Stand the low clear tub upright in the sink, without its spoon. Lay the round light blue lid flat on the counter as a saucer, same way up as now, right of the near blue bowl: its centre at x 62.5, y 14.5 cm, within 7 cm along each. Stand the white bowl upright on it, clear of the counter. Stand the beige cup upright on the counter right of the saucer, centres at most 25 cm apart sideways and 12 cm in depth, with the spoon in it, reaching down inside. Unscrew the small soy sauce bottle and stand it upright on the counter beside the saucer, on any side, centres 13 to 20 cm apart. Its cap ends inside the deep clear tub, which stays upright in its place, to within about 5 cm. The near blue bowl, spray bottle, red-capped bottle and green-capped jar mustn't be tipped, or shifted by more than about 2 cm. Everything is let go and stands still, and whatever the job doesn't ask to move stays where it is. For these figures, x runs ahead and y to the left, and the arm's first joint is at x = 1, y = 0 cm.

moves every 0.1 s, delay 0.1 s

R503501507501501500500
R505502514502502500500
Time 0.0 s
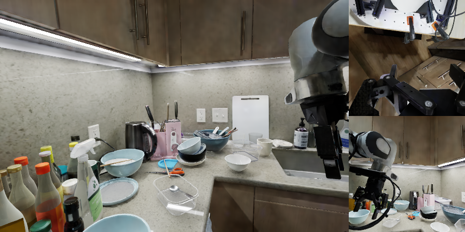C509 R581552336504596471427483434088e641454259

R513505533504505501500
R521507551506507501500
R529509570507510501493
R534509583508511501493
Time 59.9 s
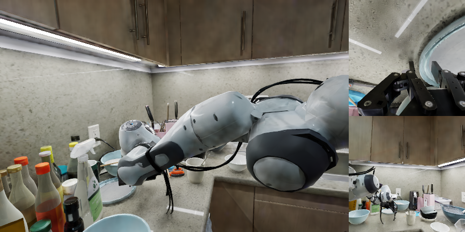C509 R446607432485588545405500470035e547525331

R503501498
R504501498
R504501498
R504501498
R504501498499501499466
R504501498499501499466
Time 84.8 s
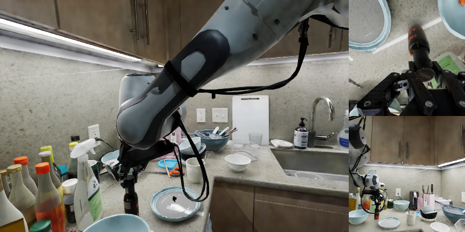C509 R456576379478595520433500426036e563468310

R508511491501454501490
R508511491501454501490
R508511491501454501490
R508511491501454500490
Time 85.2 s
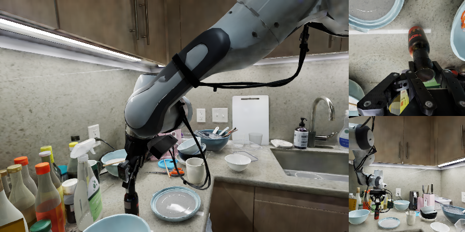C509 R456576379470595507474499403036e568467318

R507511492501455500490
R504511493501456499490
R502511495501464499490
R500511497501472499490
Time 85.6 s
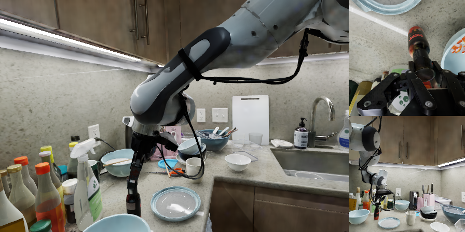C509 R458576377469595494519499402036e571468324

R498511498501483500490
R498511498501490500490
R498511498501495499490
R498511498
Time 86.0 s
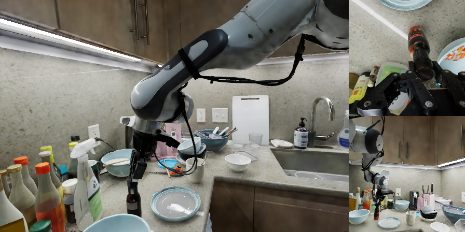C509 R459576377471595488536500407036e572469327

R499511498
R499511498
R499511498
R499511498
R500508498
R500506498500500500490
R501499499
R501493499
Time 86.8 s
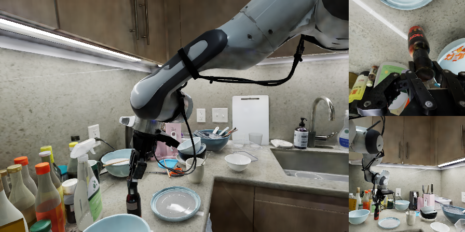C509 R458576377471595488537499407036e572470327

R501486499
R501479499
R500470500
R500463500
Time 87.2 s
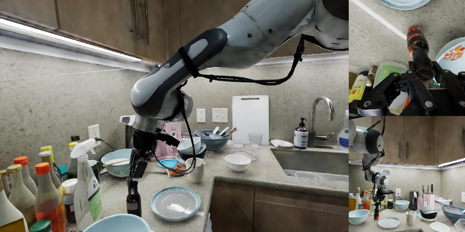C509 R459574377471595486537498407036e572469327

R500463500
R501466499
R501476499
R501484499
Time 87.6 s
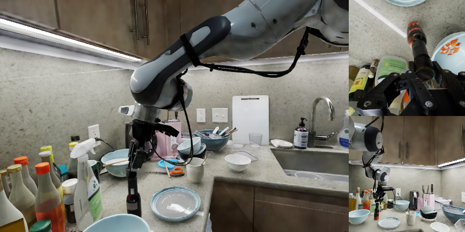C509 R458567377471595486538498408036e574468326

R501490499
R501492499
R501492500
R501492500
R501492500
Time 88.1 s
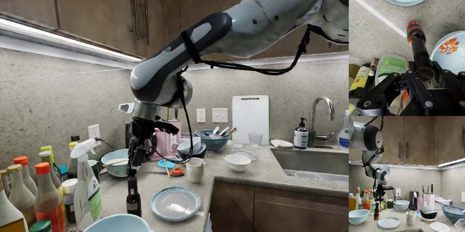C509 R458565377471595486538498408036e574467325

R501493499
R502496499
R502499498
R503502498
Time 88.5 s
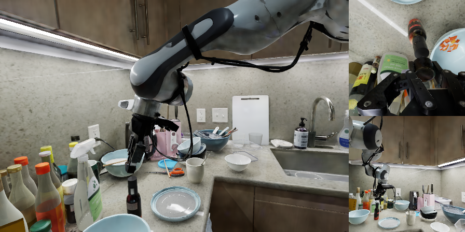C509 R458563377470595487537499407036e575466324

R502504498
R502503500
R501502502
R501501503
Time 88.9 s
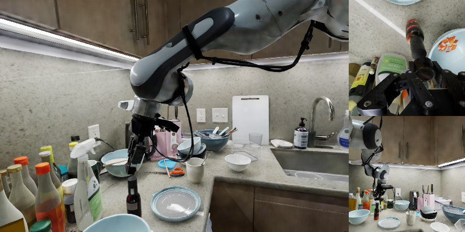C509 R459563376471595487537498407036e575466324

R500500503
R500500503
R499500502
hold
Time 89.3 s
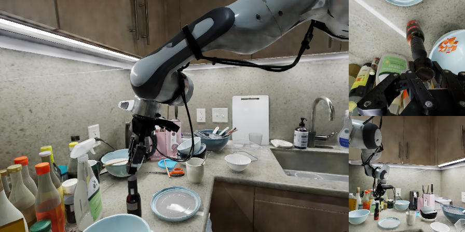C509 R459563376471595487537499407036e575466324

hold
hold
hold
hold
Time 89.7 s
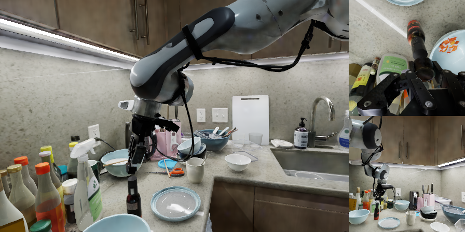C509 R459563377471595488537500407036e575466324

R506500506
R511500511501501500490
R527500526502502500490
R541499538502502499490
R557499551503503499490
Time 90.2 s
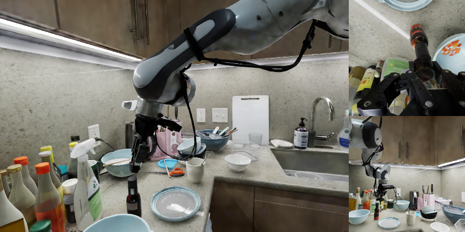C509 R462564381471595490535501406036e576465324

R568498560503503499490
R572498563503503499490
R573498562503502500490
R570498560503502500490
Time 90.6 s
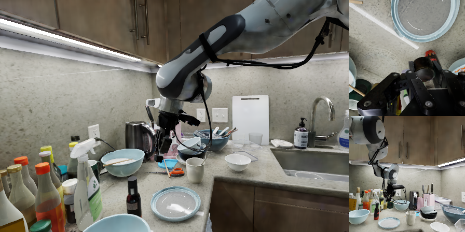C509 R484564404473596497528505404035e583463327

R568499559503502500490
R567499559503502500490
R566499559503502500490
R565499560503502500490
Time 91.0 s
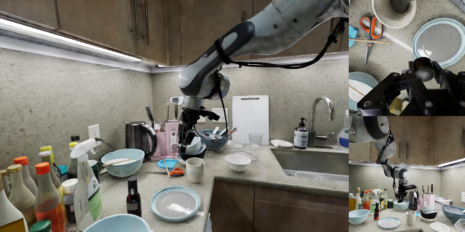C509 R503564421475597502524508403035e588462330

R564499563503502501490
R562499566503502501490
R560500569503502501490
R559505569503502501490
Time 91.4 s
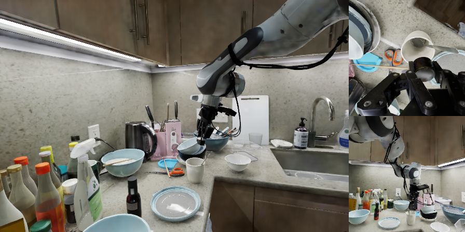C509 R525562440477597508518513402035e593463334

R560510569503501501490
R562516566503501500490
R564520565504501500490
R565523564505501500490
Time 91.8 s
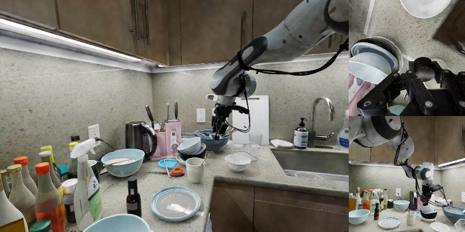C509 R547564458480597514513517402035e597467341

R566525565506500500490
R567525565507500500490
R568526565507500501490
R569526566507501501490
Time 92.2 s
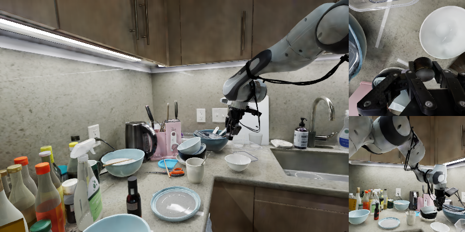C509 R569569475483596521510523403035e602473349

R569527567507501501490
R564525564507501501490
R558524561507500501490
R542520550506500502490
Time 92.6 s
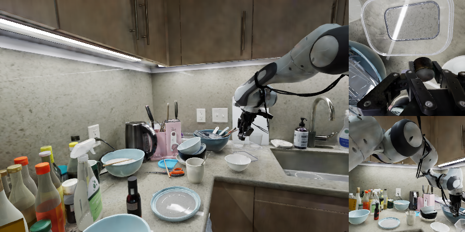C509 R594576492487595529507530405035e609484358

R529517541504499503490
R513512529503498503490
R503508520502498503490
R498505513501497503490
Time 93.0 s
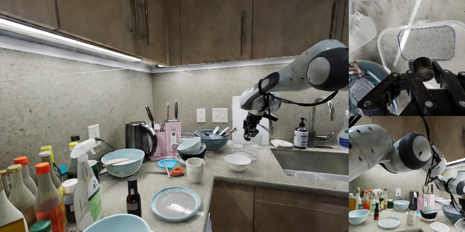C509 R602579500488594532506533406035e612492362

R497504509500497504490
R497504507500497504490
R497506506499497504490
R498505505499498503490
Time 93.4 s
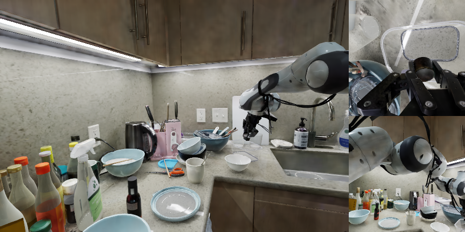C509 R601579501487594533507534406035e612494363

R499501505
R500496505
R499494503
R499494501
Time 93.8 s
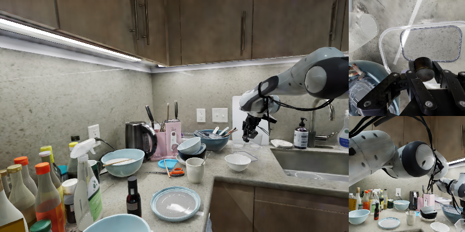C509 R601581503485594532507533406035e612497364

R499497500
R499499498
R499501498
R500501498
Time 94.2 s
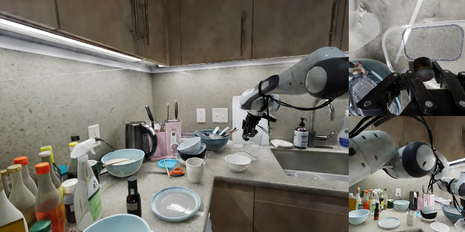C509 R601580503484593532507534406035e613498365

R500501498
R500501498
R500501498
R500501498
R500501498
R500501498
R500501498
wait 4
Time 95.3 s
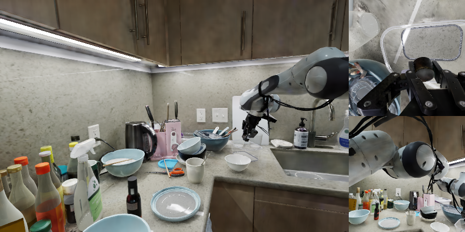C509 R601580503484593532507533406035e613498365

hold
R501498500
R501498500
R501503500
R501507499
R501520501
R501530503
R500541507
R499549512
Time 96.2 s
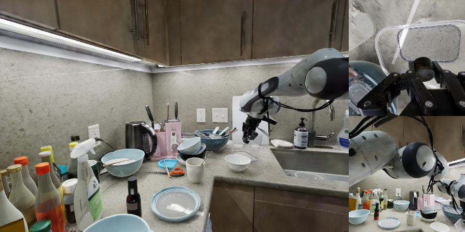C509 R601586501485594530507532405035e613500365

R499549514
R498544517
R499534519503500500490
R499525520504500501490
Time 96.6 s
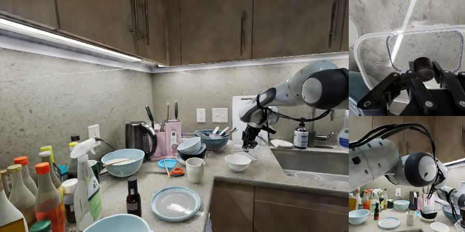C509 R601598501485595529507530405035e612505367

R499517519504500501490
R499511517504500501490
R499507516504500501490
R499505514503500501490
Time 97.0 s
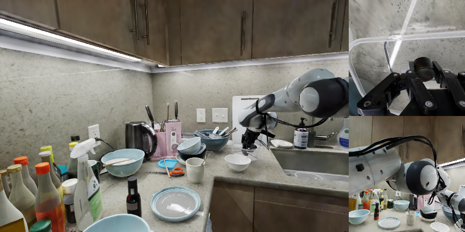C509 R600603503485594530507531405035e612511368

R499504513503500501490
R499504512
R499504511
R499502510
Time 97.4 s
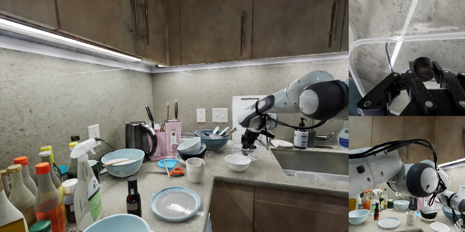C509 R600604504485594530507532405035e612513369

R500499509
R501494508
R501494506
R501494504
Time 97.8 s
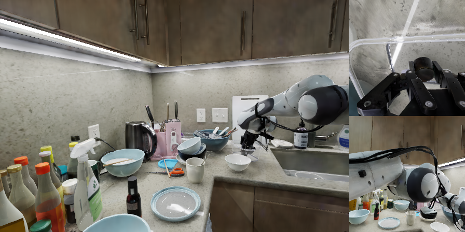C509 R600606505485594531507533406035e612516369

R502494503
R501495501
R501497500
hold
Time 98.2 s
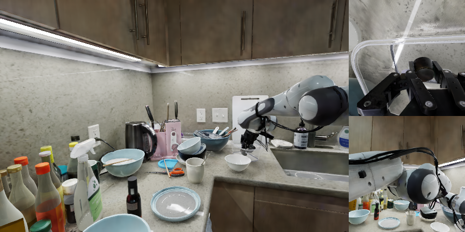C509 R600604506484593533506534406035e613516369

R500500498
R500500498
R500500498
R500500498
R500500498
R500500498
hold
R500500498
hold
R500500498
R500500498
R500500498499500500514
R500500498499500500511
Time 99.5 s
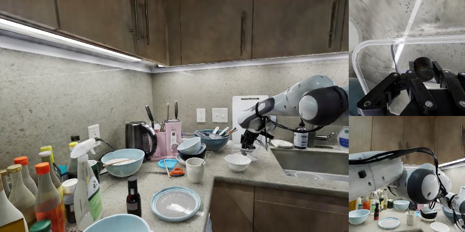C509 R600604506484593533507534406035e613516369

R500500498499500500511
hold
hold
hold
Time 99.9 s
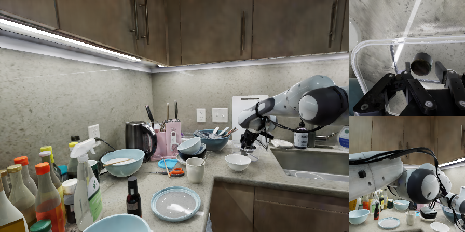C509 R600604506484593532507534406047e613516369

hold
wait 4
R500494499
R501488498
R501472494
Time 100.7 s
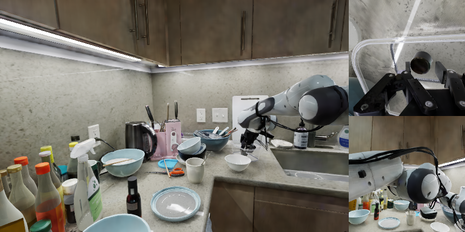C509 R600604506484593532507533406047e613515369

R502458491
R500446483500500499500
R498440475
R491450459500502498500
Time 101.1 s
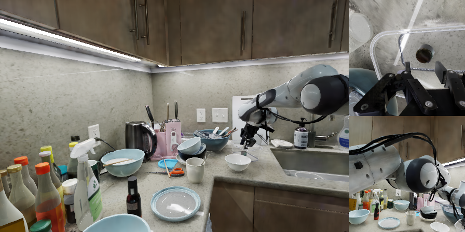C509 R600592506484593533507535406047e612506367

R484462446501504497500
R474480431503506496500
R468494420504508495500
R467503411504509494500
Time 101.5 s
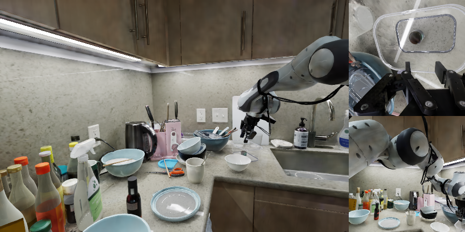C509 R594579495486592535506536407047e610486358

R469509404504509494500
R471509404505510494500
R472502408506510494500
R474499418507509495500
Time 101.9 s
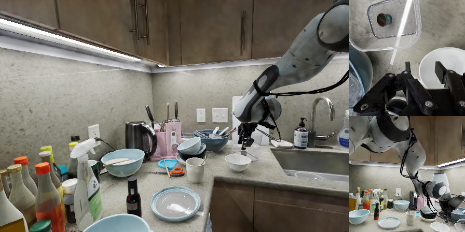C509 R582583467496592539501539408047e600468343

R474499427507508497500
R481504446507506499500
R486509462506505500500
R494509482505504500500
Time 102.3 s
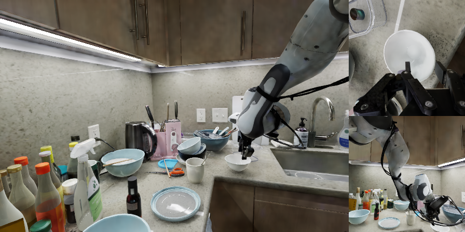C509 R575585448502591541498541409047e593461332

R499508496505503501500
R500502506505502501500
R501498511505501501500
R500496513505501501500
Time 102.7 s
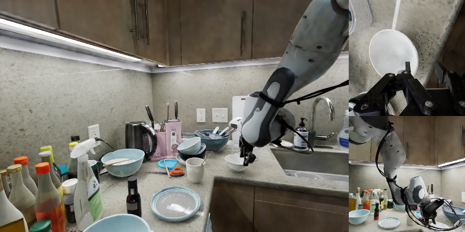C509 R575589442503591541496541409047e591460329

R498496514505500501500
R498496513505500501500
R498496513505500500500
R499498511504501500500
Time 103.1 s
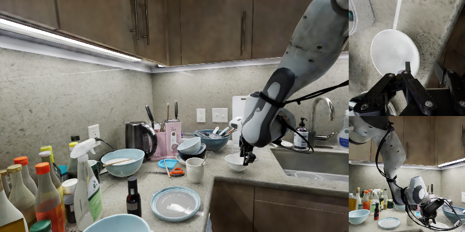C509 R575588443502590543496543410047e591460329

R500499509
R498500506
R497500505
R498500504
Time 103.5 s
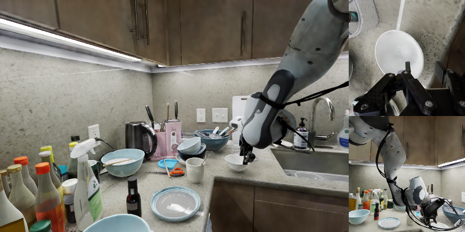C509 R575588445502589545495545411047e590461330

R499499503
R500500502
hold
hold
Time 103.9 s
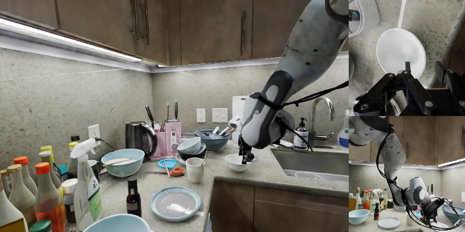C509 R574588446503589546495546411047e590462330

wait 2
R500503500
R500506501
R500513504
R500519506
R499522508
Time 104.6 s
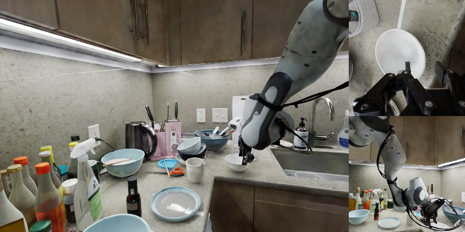C509 R575589446503589545495545411047e589463331

R499524509
R499523510
R499522510
R498517509
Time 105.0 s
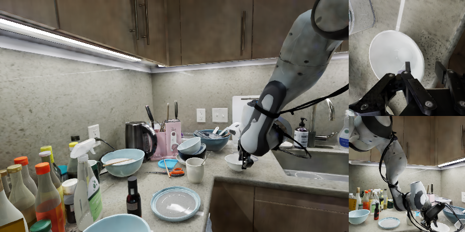C509 R575596447504589545496545411047e587466335

R498513507
R497507506
R497503504
R497501503
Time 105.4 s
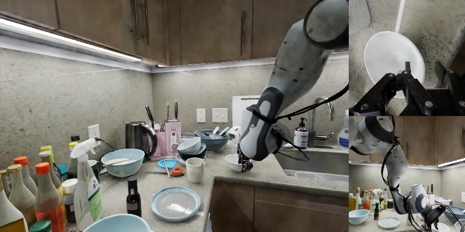C509 R575599449505589545497545411047e586469338

R498500502
R498500502
R498500502
hold
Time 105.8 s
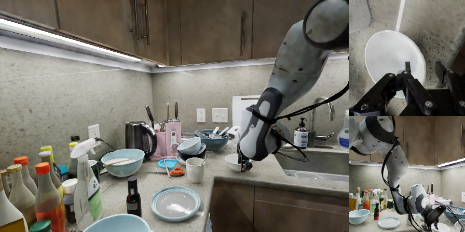C509 R575600449504589545496545411047e586469338

hold
hold
hold
hold
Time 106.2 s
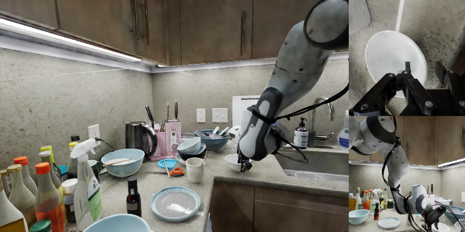C509 R575600450503589545494545411047e587469339

hold
hold
hold
R500500499500499500460
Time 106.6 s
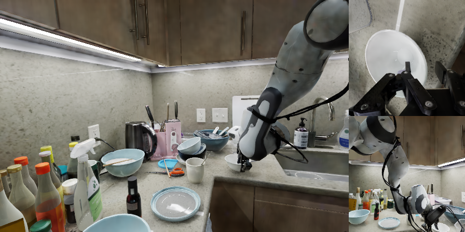C509 R574600450503589545495545411047e587469339

R500500499500499500460
R501500499500500500460
R501500499500500500468
R501500499500500500478
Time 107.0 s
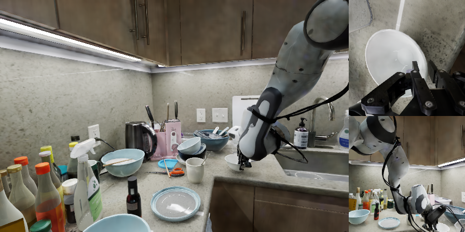C509 R574600450503589545496545411018e587469339

R501500499500500500488
R500500499500500500495
R500500499500500500495
R500500499500500500495
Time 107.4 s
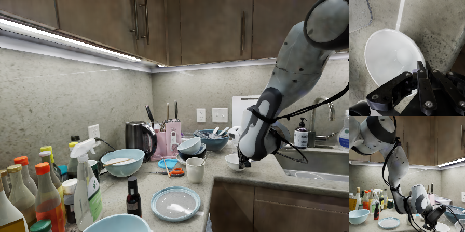C509 R574600450503589545496545411005e587469339

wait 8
R500495499
R500490499
R497477498
R495463496
R485444490
R477431483
R465421474
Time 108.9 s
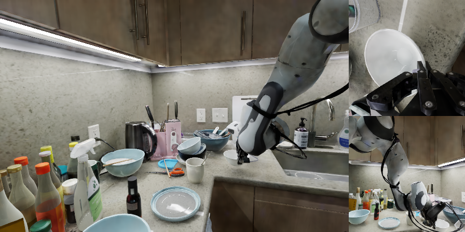C509 R572592450502588547496547412005e588466335

R457417468497502500496
R453418463497502500496
R453422461497503500495
R452435458498503500496
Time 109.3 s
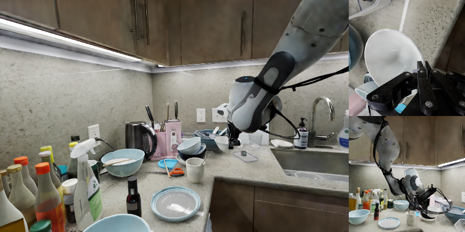C509 R558570444501588547498547412005e591456321

R450446456498503500496
R446464452499503499496
R442477449499503499495
R437488446499504499495
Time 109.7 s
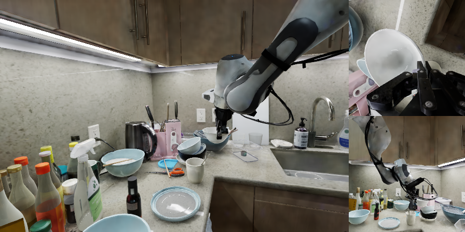C509 R540555431500589546498546411005e596450311

R435493444499504499495
R436497444500504498496
R438498447501504498496
R443508450501504498495
